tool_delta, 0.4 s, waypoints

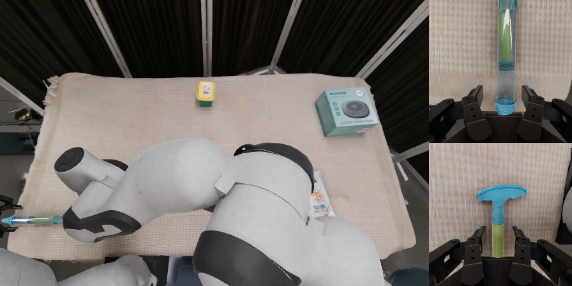R -306 812 69, 3 96 -26, 7 -26 -96, 37. L -655 816 47, 20 98 1, 3 1 -100, 55. Camera 853, 1 93 36, 100 -1 0

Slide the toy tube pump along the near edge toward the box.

R498499513502499500500 L493504512499497501501
